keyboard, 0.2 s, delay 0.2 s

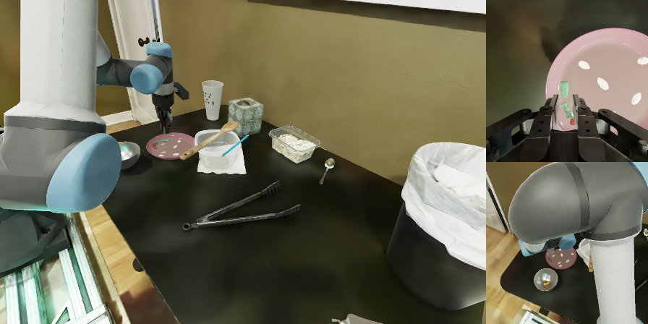R -271 433 826, -8 99 11, 60 14 -78, 18. Camera 501, 4 57 82, 100 -7 0

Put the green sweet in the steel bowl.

> f9
